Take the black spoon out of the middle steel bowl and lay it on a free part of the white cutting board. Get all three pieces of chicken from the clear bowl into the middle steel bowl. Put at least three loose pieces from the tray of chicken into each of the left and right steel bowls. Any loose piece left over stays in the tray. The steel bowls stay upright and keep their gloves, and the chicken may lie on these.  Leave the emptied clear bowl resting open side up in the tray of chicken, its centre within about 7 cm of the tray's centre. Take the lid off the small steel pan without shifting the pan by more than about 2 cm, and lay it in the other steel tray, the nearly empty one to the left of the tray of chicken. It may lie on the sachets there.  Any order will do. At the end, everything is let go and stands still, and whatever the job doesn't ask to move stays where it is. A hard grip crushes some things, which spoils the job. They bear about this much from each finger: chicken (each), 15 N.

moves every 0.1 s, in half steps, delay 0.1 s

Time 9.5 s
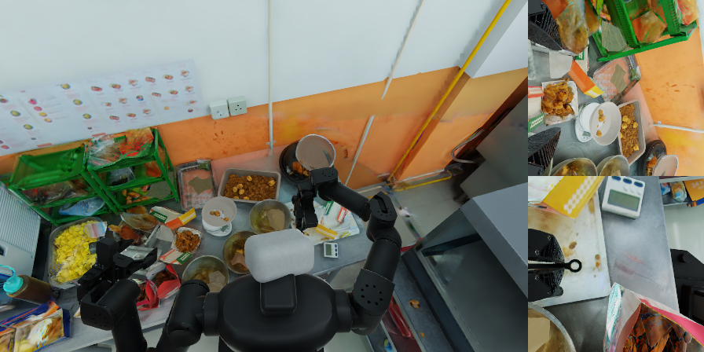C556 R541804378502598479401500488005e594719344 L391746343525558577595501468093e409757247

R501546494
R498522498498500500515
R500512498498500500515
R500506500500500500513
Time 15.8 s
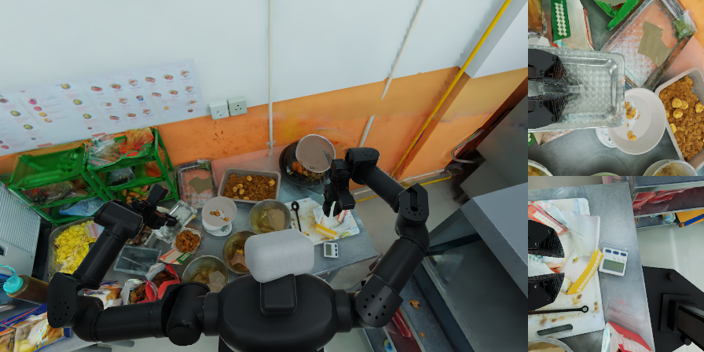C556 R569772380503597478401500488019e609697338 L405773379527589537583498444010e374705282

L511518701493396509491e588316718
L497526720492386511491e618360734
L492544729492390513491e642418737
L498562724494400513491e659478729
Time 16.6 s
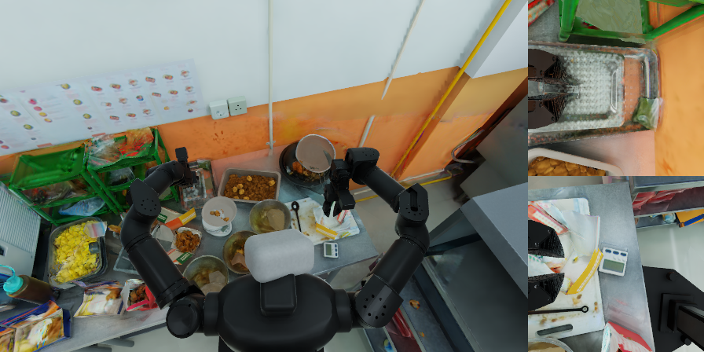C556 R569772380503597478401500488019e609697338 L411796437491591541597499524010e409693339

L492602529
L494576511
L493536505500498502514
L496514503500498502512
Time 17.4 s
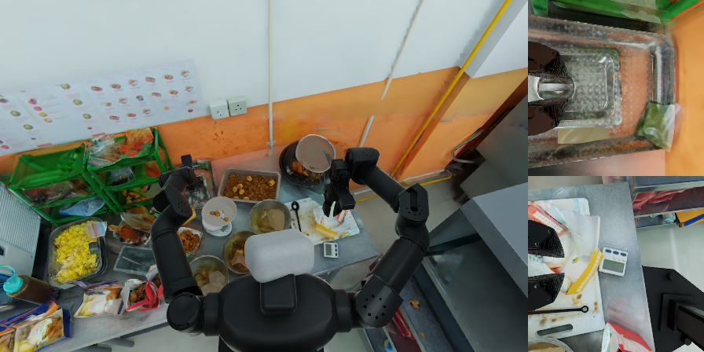C556 R569772380503597478401500488019e609697338 L410812441490591541597500525021e421709346

hold
hold
hold
hold
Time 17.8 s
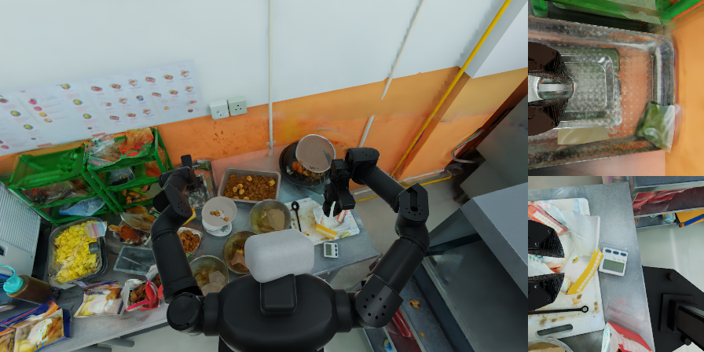C556 R569772380503597478401500488019e609697338 L410812441489591541597500525021e421708346

hold
L504474497
L509450491
L546426486500506500500
L582420475496512497500
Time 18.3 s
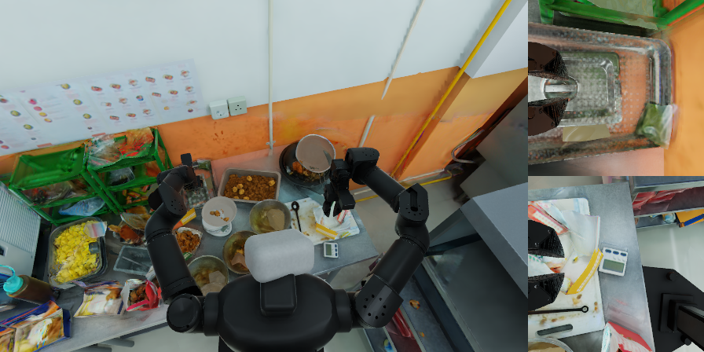C556 R569772380503597478401500488019e609697338 L411805439488591540597502524021e417701344

L619436468493520495510
L624452466492522497510
L632474463490522497512
L634480463490522497507
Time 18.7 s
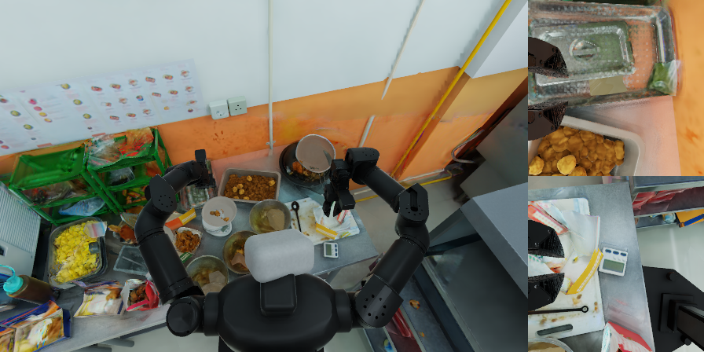C556 R569772380503597478401500488019e609697338 L435795431495593535599501511031e417691344

L634488465490524499509e532494514
L636492466490524499507e540502517
L633504467490522497507
L630510467490522497500
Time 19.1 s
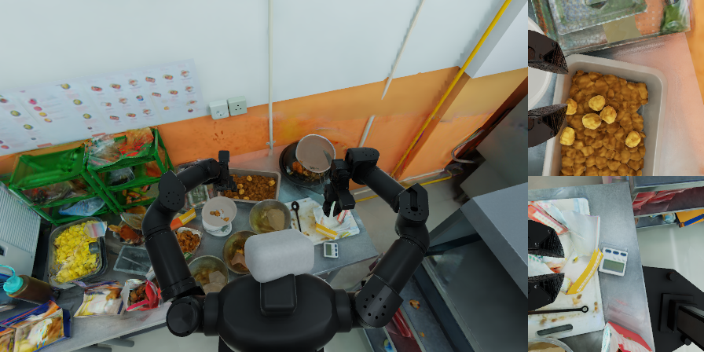C556 R569772380503597478401500488019e609697338 L457794425500595530600501497039e423689346

L591520480494516499500
L562524492498510500500
L527518497
L512506502
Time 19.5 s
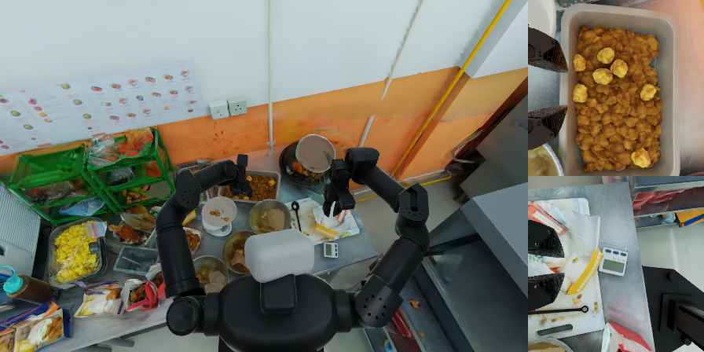C556 R569772380503597478401500488019e609697338 L474799421503597526599501486041e432692349

L501498506
L501496504
L502498500
hold
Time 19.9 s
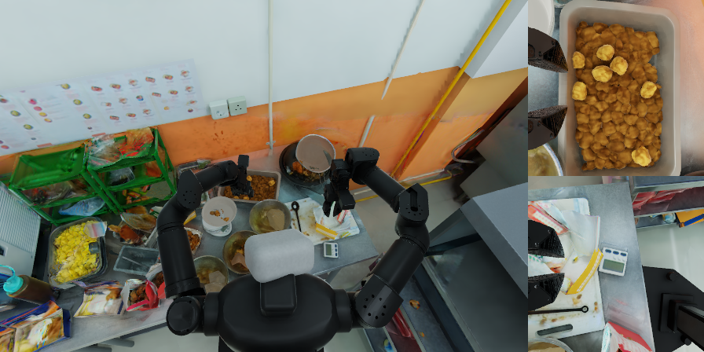C556 R569772380503597478401500488019e609697338 L474799422503597526599500487041e432692349

hold
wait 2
L503518508
L504538515498498500500
L504560515
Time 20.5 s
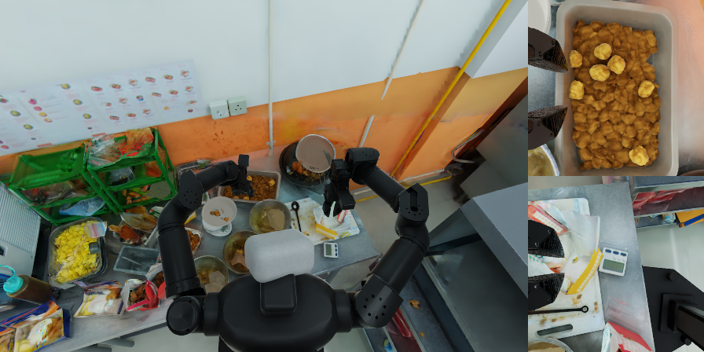C556 R569772380503597478401500488019e609697338 L474800423504596526599500487041e434694350

L502568516
L501552510
L499534504e510538499
L497518504500500500495e498528498
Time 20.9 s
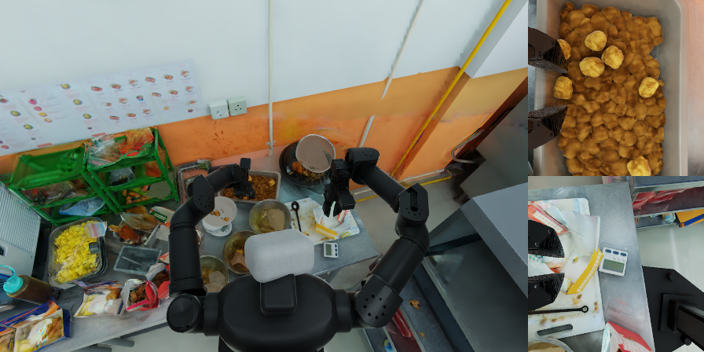C556 R569772380503597478401500488019e609697338 L474811426502597526599501487041e441703351

L504514499500498498495
L502506498500498500492
L500504498498500500492
L502502498498500498492
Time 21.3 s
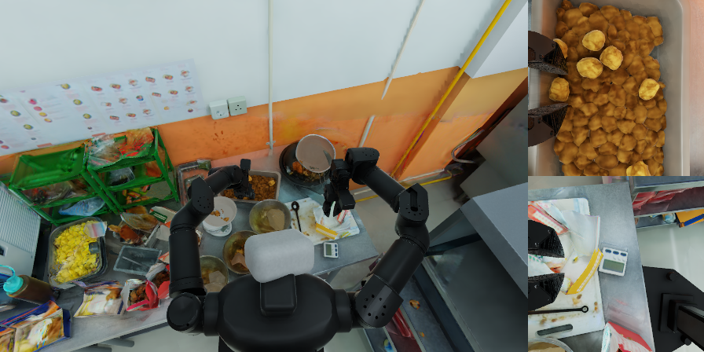C556 R569772380503597478401500488019e609697338 L475812426503597526599500488034e441705351

L500502498500500500492
L500504498500500500492
L501502496500500500492
L500502498500500500495
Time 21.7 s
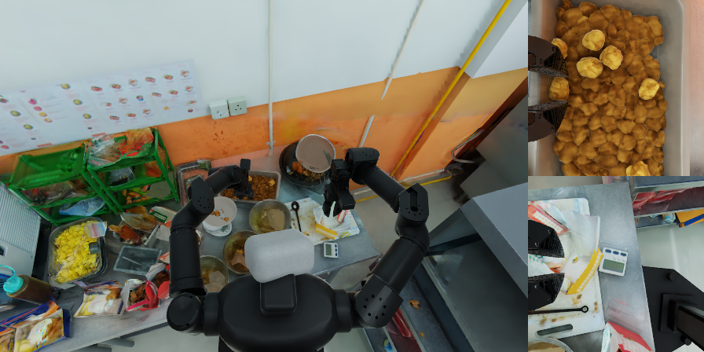C556 R569772380503597478401500488019e609697338 L475812427503596526599500488030e441705351

L500502498498500500495
L502476500498500500506
L502450502
L512414489502514500500
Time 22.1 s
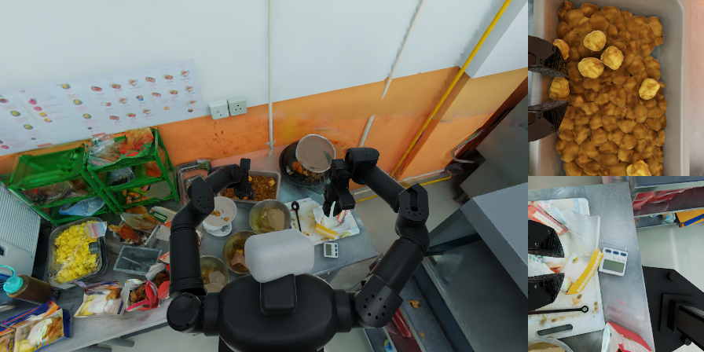C556 R569772380503597478401500488019e609697338 L475808426503597525599500488030e439702350

L522394475502528498500
L537410438502550498500
L546436415502564498500e442444480
L553476388498570500500e448470483
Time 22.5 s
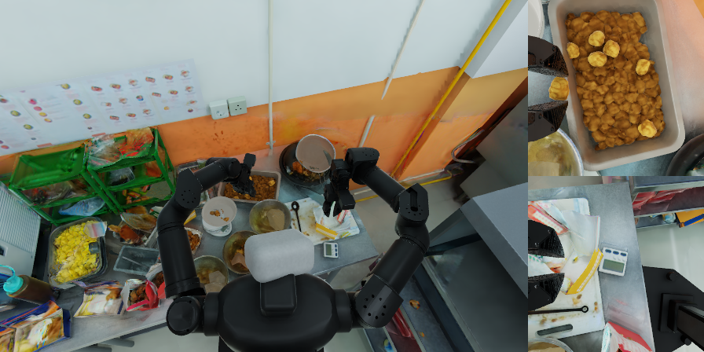C556 R569772380503597478401500488019e609697338 L480793415510597524590501457030e431690349

L560496387498570498500
L558528387498570498500
L553548394500568500500
L541578419498548500500
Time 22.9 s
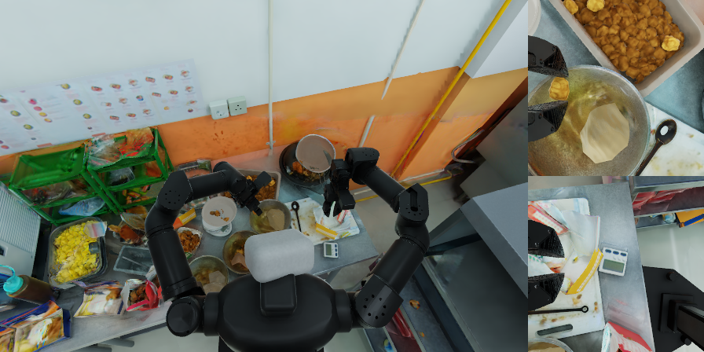C556 R569772380503597478401500488019e609697338 L491797394521597516558501419030e425689347

L532598442498530500500
L514584470498514500500
L508558483
L502528502500500500514
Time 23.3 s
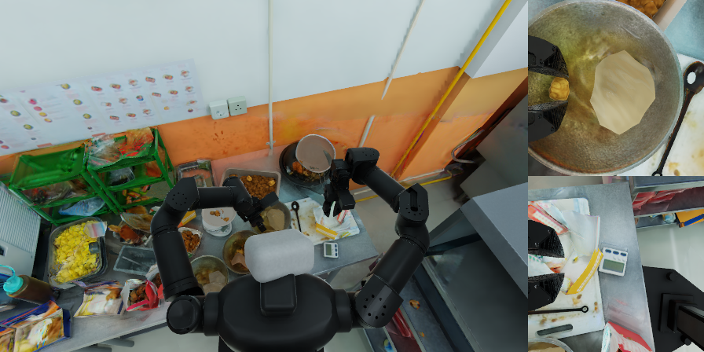C556 R569772380503597478401500488019e609697338 L495811387523597512547500412030e427696348

L500516502500500500511
L502504502500500500508
hold
hold
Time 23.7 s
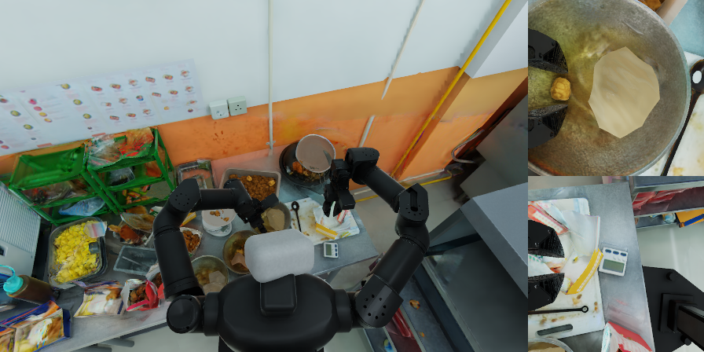C556 R569772380503597478401500488019e609697338 L496814387523597512547500412039e428697348

hold
L496470501
L494440501
L489398521504494497500
L481376536507490493500
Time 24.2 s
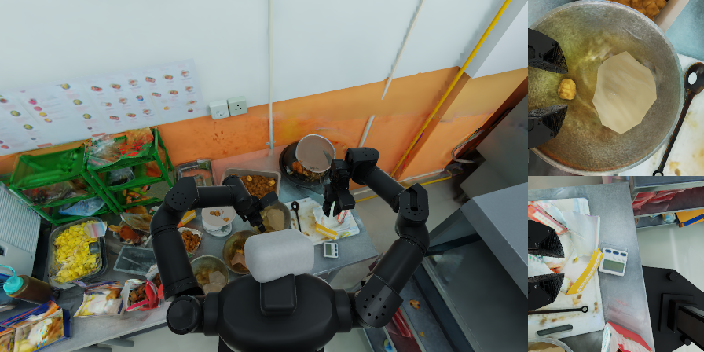C556 R569772380503597478401500488019e609697338 L494807386523597511548499412039e425693347

L465392580518474486500
L455420609525460481500
L445466624523454479500
L448490632523454477500
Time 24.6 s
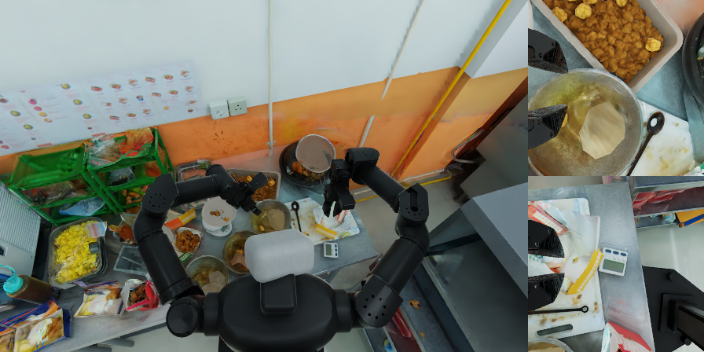C556 R569772380503597478401500488019e609697338 L486787407529590532568504426039e415689342

L446520632523454479505
L451534629523454479505
L457548623521458481500
L462556618519460482500
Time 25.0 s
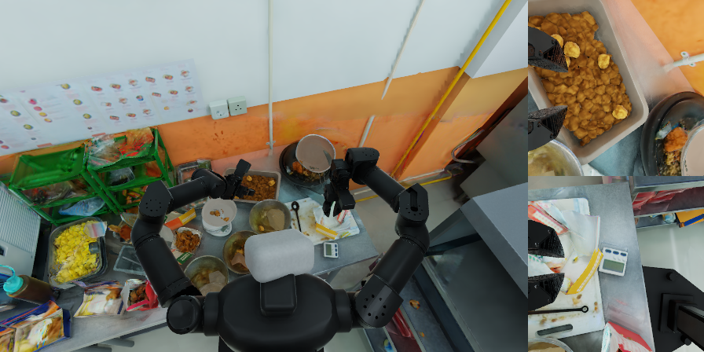C556 R569772380503597478401500488019e609697338 L477792434528579555588502452044e413699342

L480554588512476489500e538570515
L498550558503490494500e546554516
L504524531
L503506510
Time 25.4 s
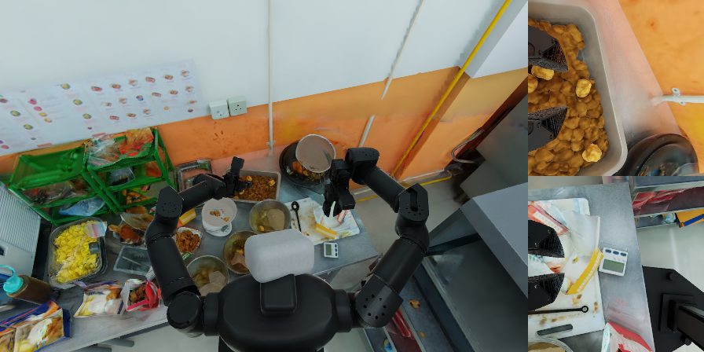C556 R569772380503597478401500488019e609697338 L475802447526575561593499462044e418709344

L499496504
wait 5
L504514513
L511530526
L516548532502500502500
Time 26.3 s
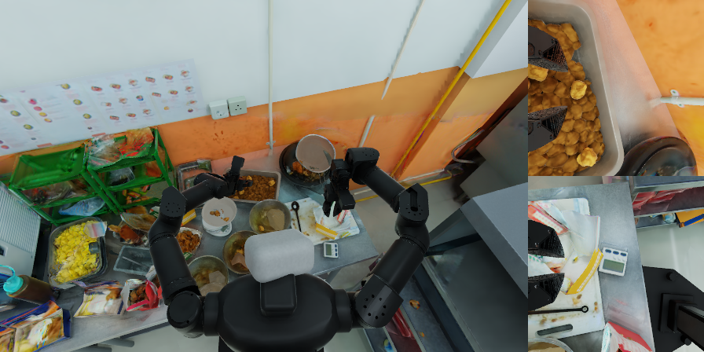C556 R569772380503597478401500488019e609697338 L476803450526574562593499462044e423712346

L515556536
L511544526
L506526515
L501514508500500500495
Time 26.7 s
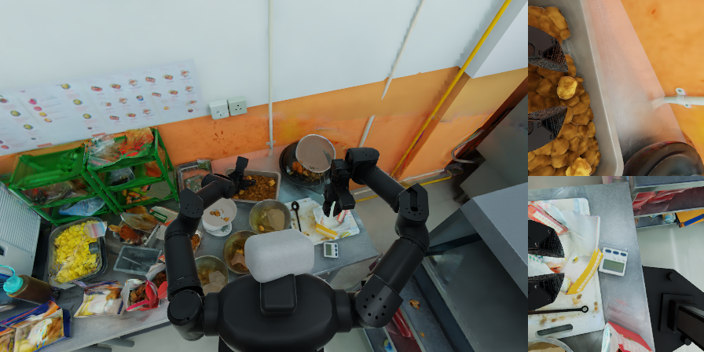C556 R569772380503597478401500488019e609697338 L478811455525574563593500463044e434718348

L501512504498500500495
L500508502500500502492
L500504500500500502492
L501504496500500500492
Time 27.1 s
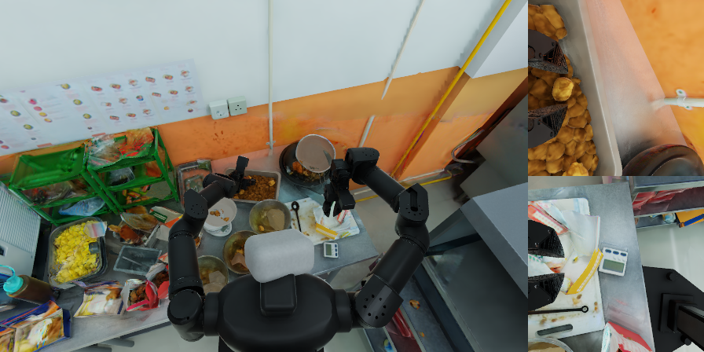C556 R569772380503597478401500488019e609697338 L478812456525574563593500463036e436719348

L501504496498500500492
L501504496498500500492
L500502498500500500492
L500502498500500500492
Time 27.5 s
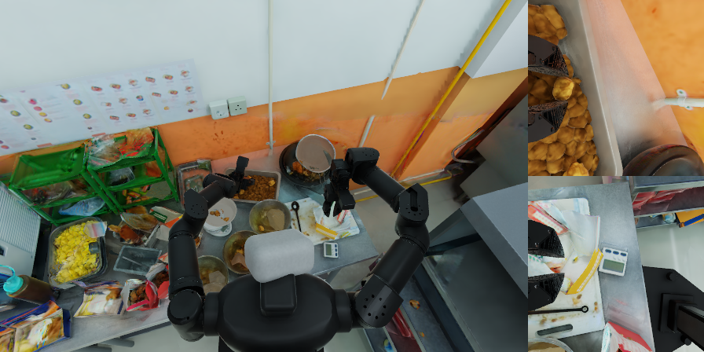C556 R569772380503597478401500488019e609697338 L478812456525574563593500463030e436719348

L500502498500500500495
L500502498500500500495
L499476490500500500506
L497450479
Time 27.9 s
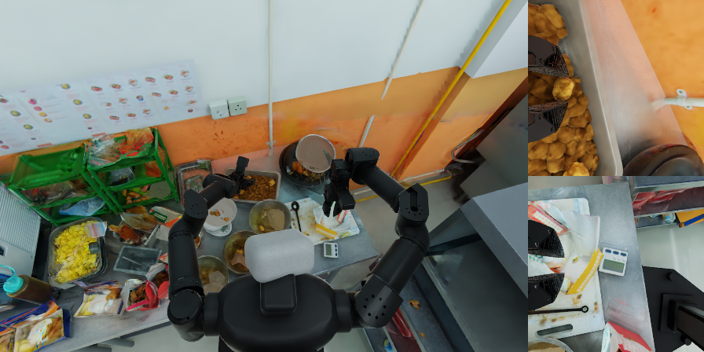C556 R569772380503597478401500488019e609697338 L478811455524574562593501463030e433716348

L506420452493522509500
L518406426487542518500
L524408410486556526500
L525426400484562530500
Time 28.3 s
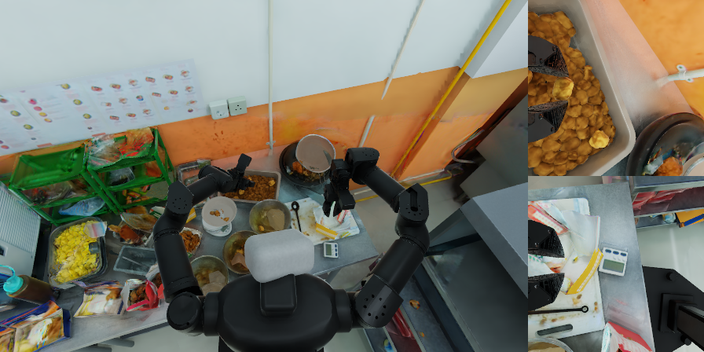C556 R569772380503597478401500488019e609697338 L481797440530582548580506440030e426702347

L526446397482564532500
L528454397482566532500
L530472395482566532500
L530484397484564532500e538454501
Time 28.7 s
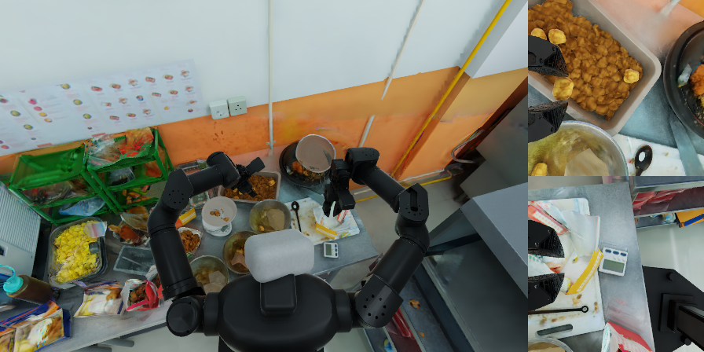C556 R569772380503597478401500488019e609697338 L486789421528593524548509412030e428687347

L530514399482564532500e548478506
L535534402482564532500
L528574427487546522500
L519600452492526513500
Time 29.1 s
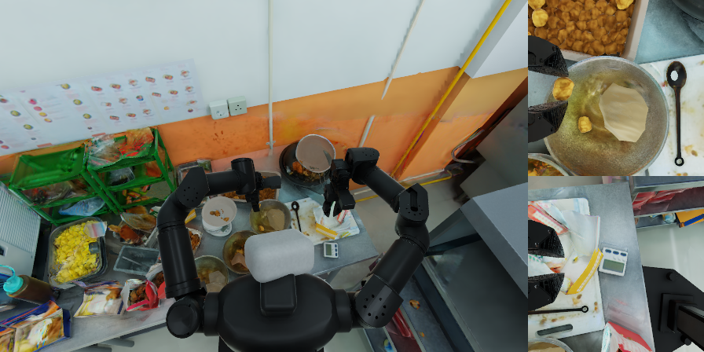C556 R569772380503597478401500488019e609697338 L493795400511599502501502400030e437685349

L503592474495510505500e508572513
L505562491e495562507
L508530499500498498514
L506512501500500498511
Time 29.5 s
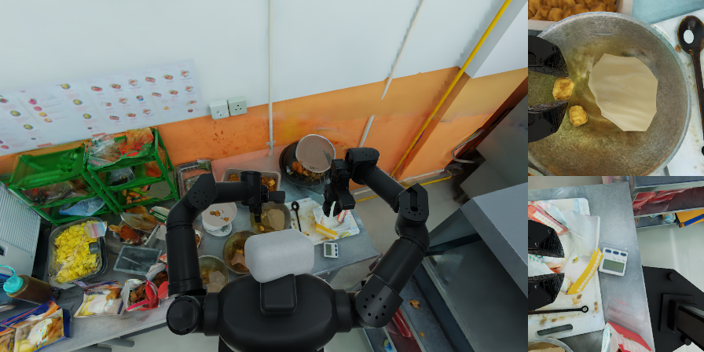C556 R569772380503597478401500488019e609697338 L492809396508600500496500400031e441693351

L504502503500500498508
L503498504
L501498504
L504498503
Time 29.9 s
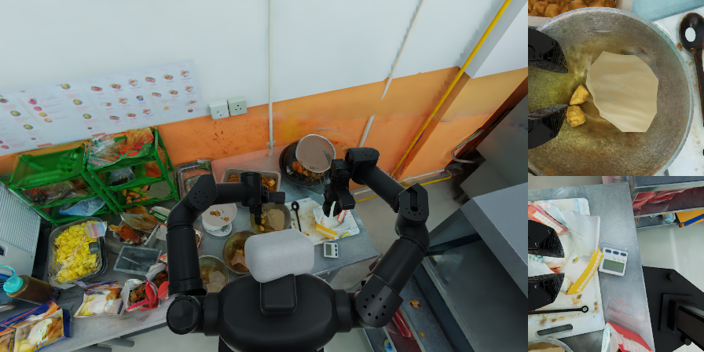C556 R569772380503597478401500488019e609697338 L493810396509600499497500400040e441695351

L504498503
L504498503
hold
L498468502
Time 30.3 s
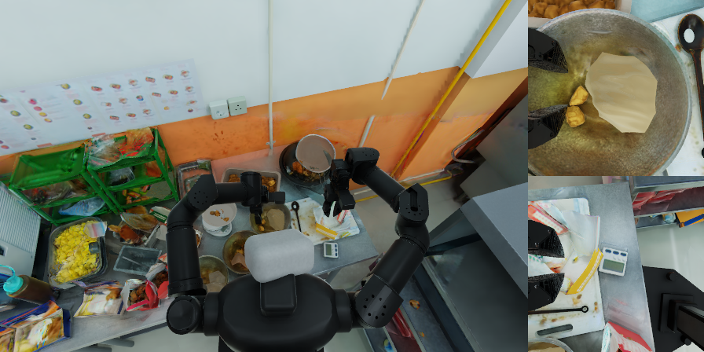C556 R569772380503597478401500488019e609697338 L493810396509600499497500400040e440694351

L496436503
L472404529503488494500
L449390548506476489500
L415416575508460483500e408486476
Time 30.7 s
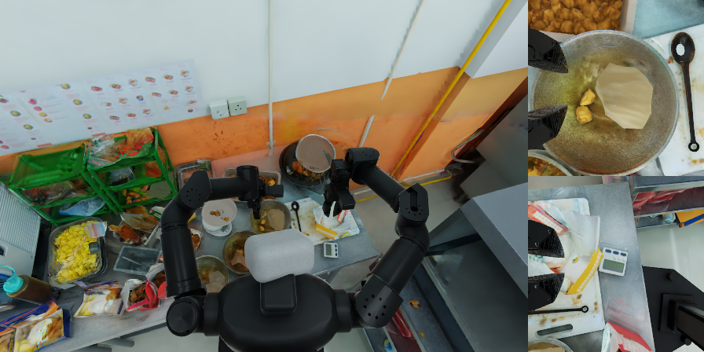C556 R569772380503597478401500488019e609697338 L488794401513599501505501400040e433688348

L402448588509452479500e408516476
L391488594507446475500
L392506599507446475500
L396530597507446475500
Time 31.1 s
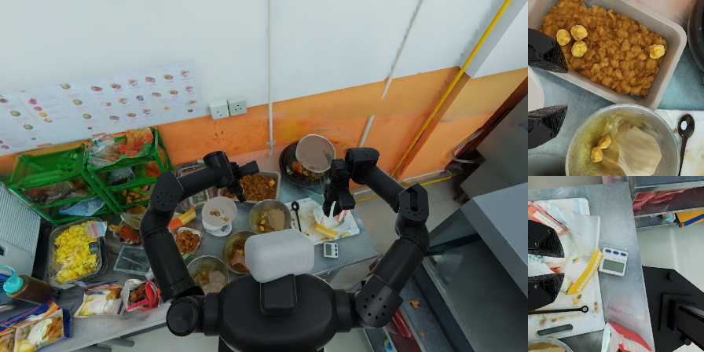C556 R569772380503597478401500488019e609697338 L468788420526595515539503408040e419691345

L404542596507446477500
L441554567502466484500
L474556543501484492500
L500534518
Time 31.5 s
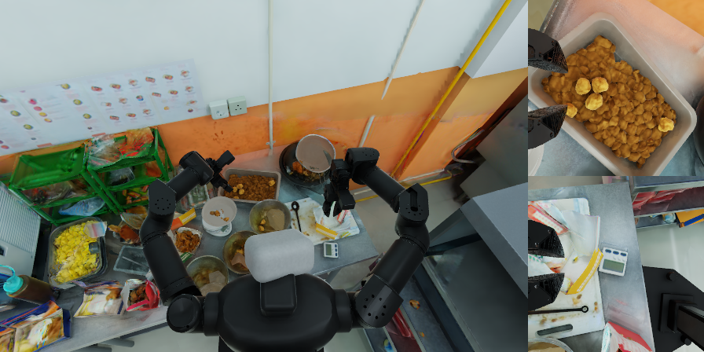C556 R569772380503597478401500488019e609697338 L455798434532591525561500421040e417700344

L499512504
hold
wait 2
L509518505
L517536510
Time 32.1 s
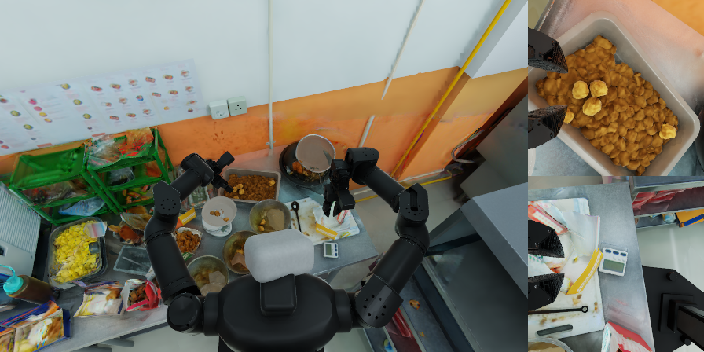C556 R569772380503597478401500488019e609697338 L455800435532591526562500421040e420704346

L523558511
L522564513
L517550508
L508532503
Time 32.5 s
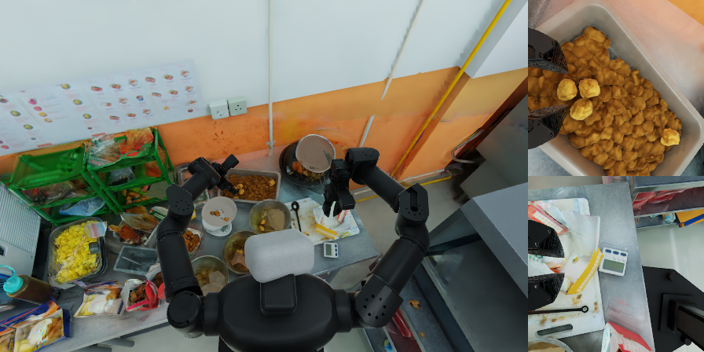C556 R569772380503597478401500488019e609697338 L460810438533591525561500421040e428711348

L502516502500500502495
L500512500500500502495
L500506500500500500492
L498504500500500500492
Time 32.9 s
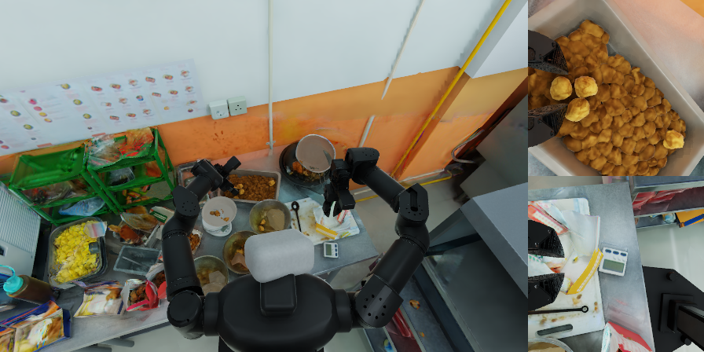C556 R569772380503597478401500488019e609697338 L461812439532591526561500421036e431713348

L498504498498500502492
L498504498498500502492
L498504498500500500492
L497504496500500500492
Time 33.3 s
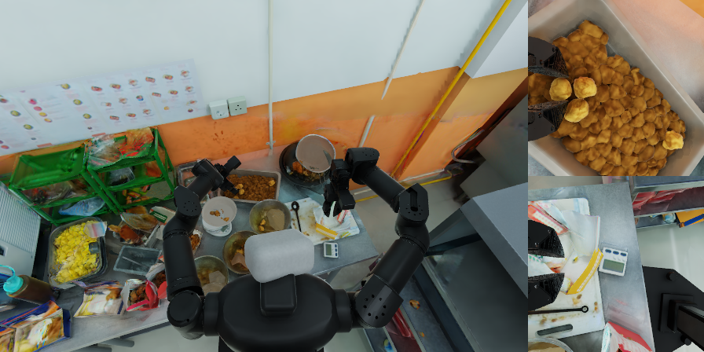C556 R569772380503597478401500488019e609697338 L461812439532591526561501421026e432714348

L499504496498500500492
L498502498498500500492
L498502500500500502495
L499474492500500500495
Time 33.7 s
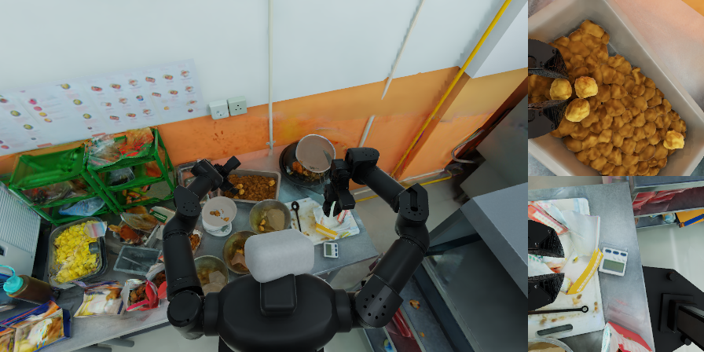C556 R569772380503597478401500488019e609697338 L461812439532591525561500421025e430712348

L500444486500500500506
L523414461497510506500
L551400438496520512500
L576412413494528513500
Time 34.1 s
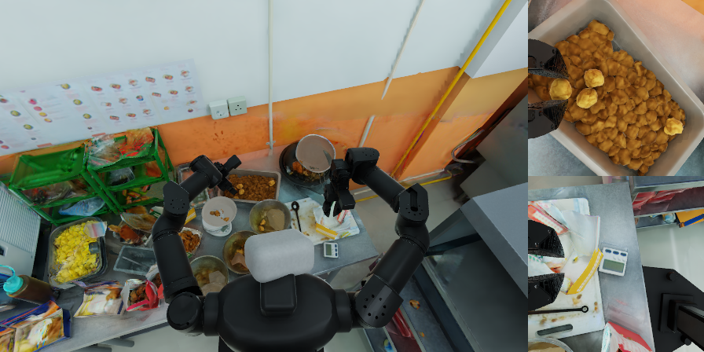C556 R569772380503597478401500488019e609697338 L464800430528594521557501418025e424703347

L579432404494528515500
L587454395492530517500
L591464395491532519500
L595490396491532519500
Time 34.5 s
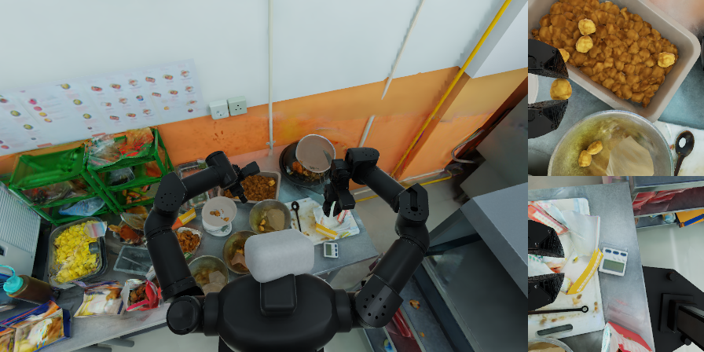C556 R569772380503597478401500488019e609697338 L478791408518598509539502408025e425692347

L592510397492532517500e558502516
L574556417492524513500e552538517
L562588442495516507500
L533586466496508503500
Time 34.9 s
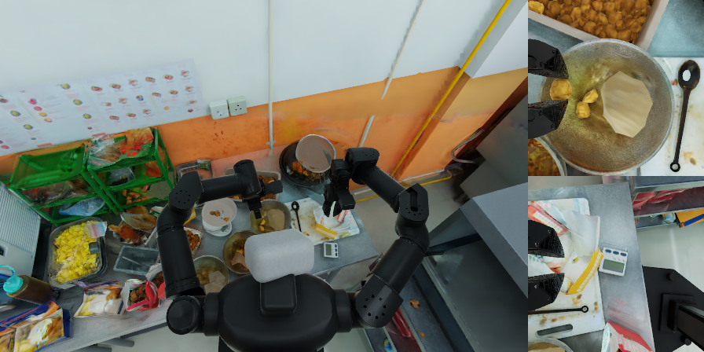C556 R569772380503597478401500488019e609697338 L493801392509600503523501403025e434694350

L513562490
L501530504502498500514
L504514503500498500511
L508502501500500498508
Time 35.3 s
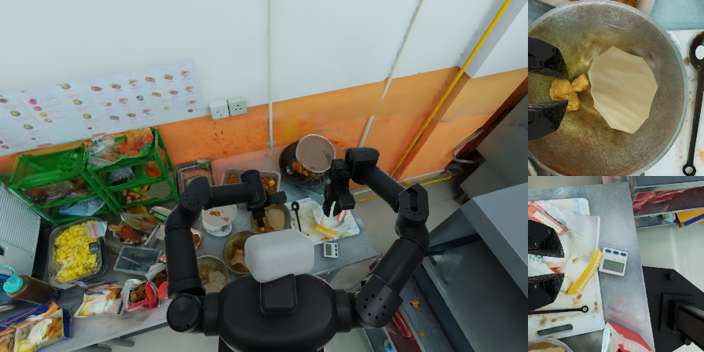C556 R569772380503597478401500488019e609697338 L494810390508600502523500403034e438701351

L505498505e496510499
L504496503
L506496501
L508496501
